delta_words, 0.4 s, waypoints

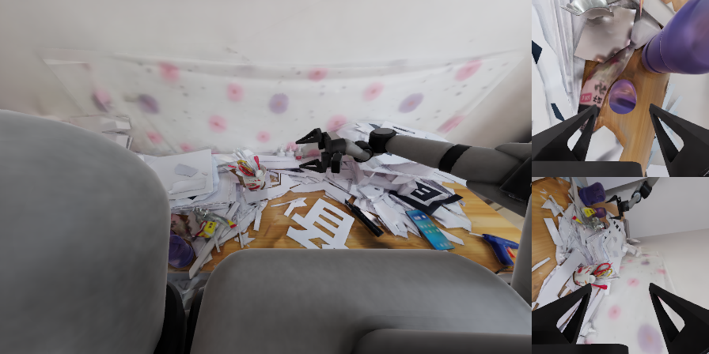R 121 306 409, -96 27 4, -26 -95 17, 89. L -394 496 237, 27 96 3, 14 -1 -99, 81. Base. Camera 588, 0 71 70, 100 -1 0

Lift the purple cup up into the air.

R right 0 tipaway 0 open 1 L left 2 down 48 near 2 tipleft 1 open 2 B500500500
